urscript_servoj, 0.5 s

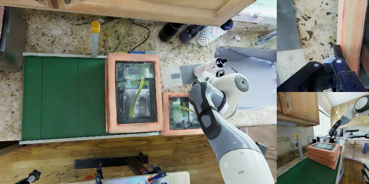R joints -31 27 1 -108 2 134 -120, 552 -313 58, 0 1 -100, -100 1 0, 24. Camera 452 199 934, 13 -25 -96, -4 -97 24
servoj([-0.5341, 0.4697, 0.0185, -1.8789, 0.0264, 2.3455, -2.1026])
rq_move(184)

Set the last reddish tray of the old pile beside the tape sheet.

servoj([-0.5343, 0.4964, 0.0275, -1.8768, 0.0081, 2.3640, -2.0980])
rq_move(255)
